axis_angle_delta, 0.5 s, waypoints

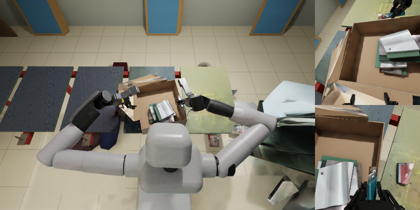R 434 -97 154, 50 19 -84, 34 -94 -1, 22. L 414 219 185, 43 -42 -80, -89 -36 -29, 70. Camera -112 46 1099, 48 1 -88, 1 -100 -1

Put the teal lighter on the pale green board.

right position: -2.1 -5.8 -3.1; rotation: -0.44 -0.76 0.48 0.9; gripper: 0.0
left position: 0.0 0.0 0.0; rotation: -0.48 -0.55 -0.69 0.1; gripper: 7.0
